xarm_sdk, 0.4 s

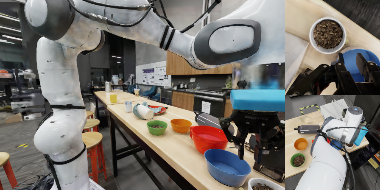R 536 149 121, 2 2 -100, -100 -5 -2, 28. Camera 440 -202 320, -50 85 -15, 87 50 -3
arm.set_servo_cartesian([535.5, 148.6, 121.3, -178.6, 0.9, -87.0])
arm.set_gripper_position(270)

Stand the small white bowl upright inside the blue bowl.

arm.set_servo_cartesian([550.6, 138.8, 123.2, -180.0, -0.2, -85.5])
arm.set_gripper_position(262)
